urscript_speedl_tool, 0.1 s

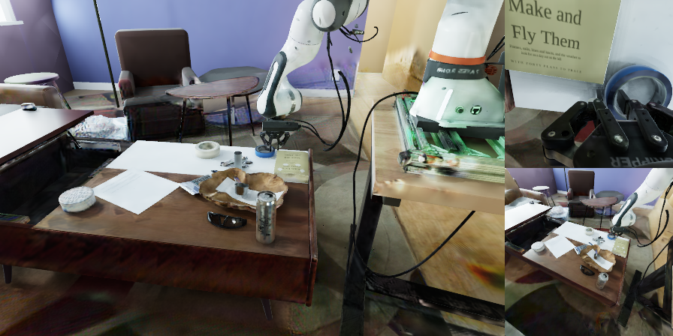R 101 600 1256, 0 100 8, -100 0 3, 30. Camera 621, 0 48 87, 100 0 0

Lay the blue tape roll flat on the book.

speedl(in_tool([0.000, -0.003, 0.005, 0.00, 0.00, 0.00]), a=5)
rq_move(169)
